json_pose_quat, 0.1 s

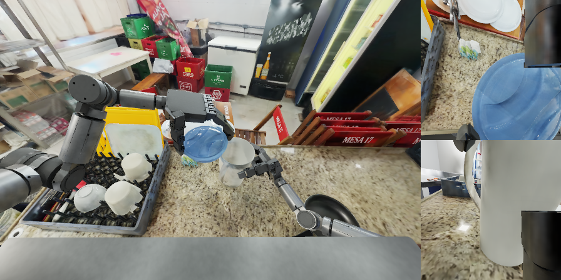R 394 -150 165, -17 94 -31, -72 10 69, 162, tips -101 3 163, -215 -173 119, -194 -198 120, -51 -80 42, -35 -101 42. L 392 54 358, -12 12 -99, 73 -66 -17, 134, tips -103 11 160, -189 171 120, -159 188 130, -47 84 40, -28 103 41. Base. Camera 35 1 744, 68 -1 -73, 0 -100 1
{"right": {"position": [0.394, -0.150, 0.165], "rotation": [0.170, -0.365, 0.721, 0.563], "gripper": 0.162, "thumb": [-0.101, 0.003, 0.163], "index": [-0.215, -0.173, 0.119], "middle": [-0.194, -0.198, 0.120], "ring": [-0.051, -0.080, 0.042], "little": [-0.035, -0.101, 0.042]}, "left": {"position": [0.392, 0.054, 0.358], "rotation": [0.078, -0.911, -0.403, 0.032], "gripper": 0.134, "thumb": [-0.103, 0.011, 0.160], "index": [-0.189, 0.171, 0.120], "middle": [-0.159, 0.188, 0.130], "ring": [-0.047, 0.084, 0.040], "little": [-0.028, 0.103, 0.041]}, "base": [0.000, 0.000, 0.000]}

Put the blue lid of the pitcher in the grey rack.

{"right": {"position": [0.391, -0.161, 0.174], "middle": [-0.194, -0.198, 0.119], "little": [-0.035, -0.101, 0.041]}, "left": {"gripper": 0.125, "middle": [-0.159, 0.188, 0.129]}, "base": [0.000, 0.000, -0.001]}
